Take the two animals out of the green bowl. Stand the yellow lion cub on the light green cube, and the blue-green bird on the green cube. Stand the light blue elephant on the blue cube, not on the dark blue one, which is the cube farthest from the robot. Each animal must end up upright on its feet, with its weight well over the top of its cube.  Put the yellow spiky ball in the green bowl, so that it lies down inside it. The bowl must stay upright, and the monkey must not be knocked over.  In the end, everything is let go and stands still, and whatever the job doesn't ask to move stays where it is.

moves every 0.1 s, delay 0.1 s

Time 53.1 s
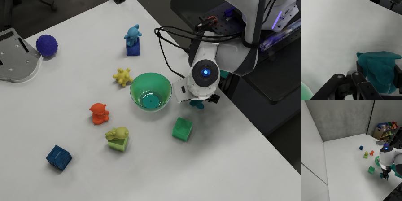C559 R545750404510592538587510453043e563585428

R499500498
R498499498
R498498498
R498498498
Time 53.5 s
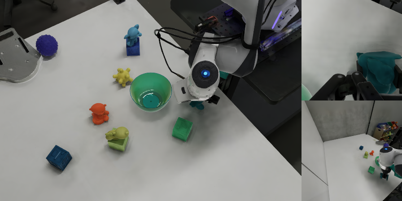C559 R545750404510592538587510453043e563586428

R499498499
hold
R501498500
R501498500
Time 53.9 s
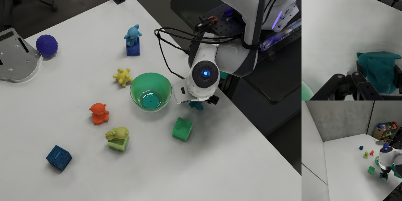C559 R544751403509592537588511453043e563586427

R501498500
R501498501
R501498501
R502501500501502498490
R503504500503504498490
R502507500503504498490
R502510500503502498490
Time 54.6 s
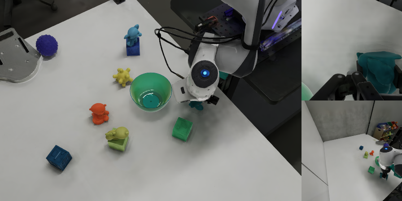C559 R544751403510592537586510451043e563586427

R501511501503501498490
R501512501503501498490
R501512501503501498490
R501512500503501499490
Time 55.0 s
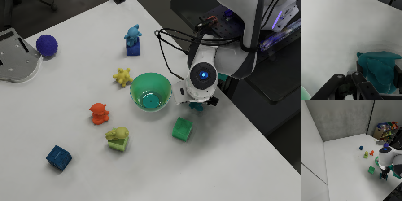C559 R544752403511592537586510450043e563587426

R500511500
R500509500502500499540
R500507500502500499540
R500506501502500499540
